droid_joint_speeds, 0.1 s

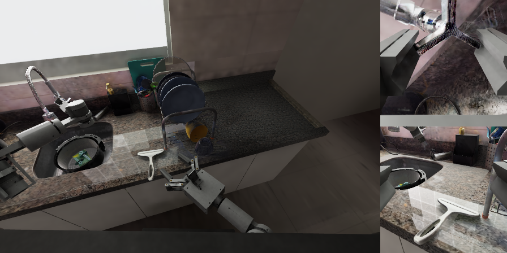R joints 76 -115 -117 -105 -165 -18 143, 400 66 221, 67 73 -15, 74 -68 0, 72. L joints 54 66 -56 -63 -149 -80 148, 798 692 147, 63 73 -26, 17 -46 -87, 46. Torso joints 14. Base. Camera 106 -1 758, 66 0 -75, 1 -100 1

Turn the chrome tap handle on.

[0.00, 0.00, 0.00, 0.00, 0.00, 0.00, 0.00, 0.00, 0.06, 0.02, -0.09, -0.03, 0.08, 0.07, -0.37, 0.45, 0.000, 0.000, 0.000, 0.00]
